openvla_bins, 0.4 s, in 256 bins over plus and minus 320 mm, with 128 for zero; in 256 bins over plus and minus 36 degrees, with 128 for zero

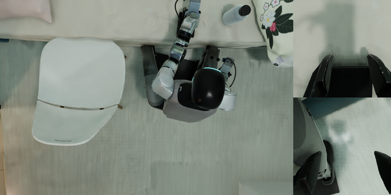R 446 -180 1616, 21 -51 83, 90 43 4, 78. L 224 -450 1365, 7 -60 80, 99 13 1, 49. Camera 1898, -1 14 -99

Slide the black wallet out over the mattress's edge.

128 128 128 128 128 128 255 128 130 133 128 128 135 157
